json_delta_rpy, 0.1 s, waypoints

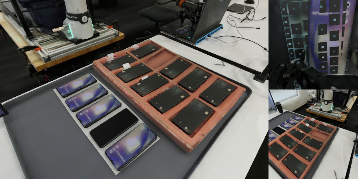R 418 560 43, -2 0 -100, -99 12 2, 81. Camera 858 -480 466, -47 54 -69, 74 67 2

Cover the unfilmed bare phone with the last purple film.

{"arm": {"position": {"x": 0.0, "y": 0.3, "z": 0.8}, "rotation": {"roll": 0.1, "pitch": -1.1, "yaw": -0.9}, "grip": 0.67}}
